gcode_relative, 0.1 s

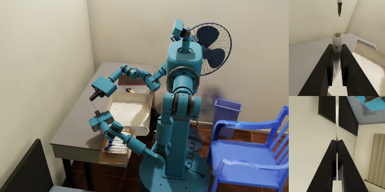R 544 147 312, 53 78 -33, -84 54 -8, 1. L 531 114 177, 49 -86 -14, -82 -51 28, 9. Camera 36 1492 1290, 11 -82 -56, -99 -13 0

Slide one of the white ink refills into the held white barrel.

T1 G91 G1 X0.2 Y-0.1 Z-3.2 A0.0 B0.2 C0.0 S0.4
T2 G91 G1 X0.0 Y0.0 Z0.0 A0.0 B0.0 C0.0 S0.0
